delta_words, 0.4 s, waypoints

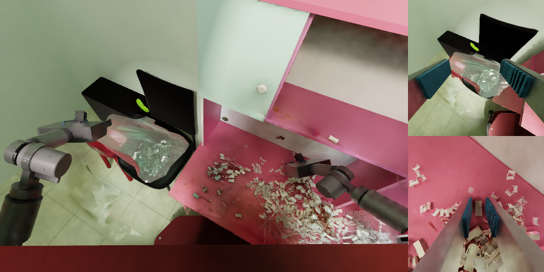R 399 823 367, -11 87 48, 97 0 23, 20. L -376 554 406, 0 67 74, 100 -1 2, 74. Base. Camera 845, 0 84 54, 100 0 0

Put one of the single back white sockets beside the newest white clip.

R left 2 down 4 tipaway 0 close 1 L right 0 B500500500
